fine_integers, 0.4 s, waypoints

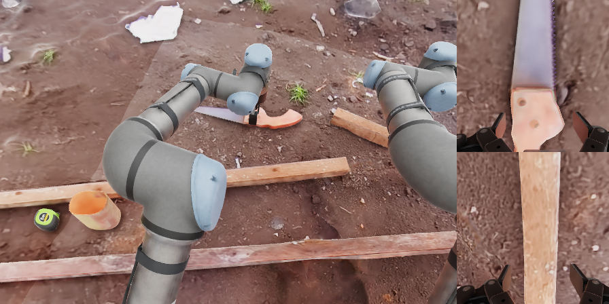R 671 -598 69, -14 -2 -99, 88 -46 -11, 78. L 745 -120 42, 12 -5 -99, 98 -12 13, 88. Camera 70 -44 927, 50 1 -87, 4 -100 1
67101,-59776,6936,-26349,-16021,2025,7783,74530,-12024,4201,22637,20026,881,8759

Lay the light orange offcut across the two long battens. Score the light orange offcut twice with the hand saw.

66537,-59864,3769,-26188,-15939,2160,7760,74659,-11975,1326,22543,19946,801,8760
